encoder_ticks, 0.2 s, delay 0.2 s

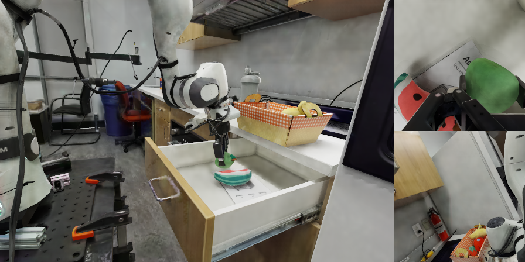R joints 17 33 -6 -127 -8 172 60, 575 104 91, 21 -4 -98, 63 77 11, 59. Camera 220 -471 388, 37 89 -27, 93 -37 5
2240,2427,1976,597,1953,4006,2736,59

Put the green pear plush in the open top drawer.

2240,2450,1979,616,1955,4017,2738,80
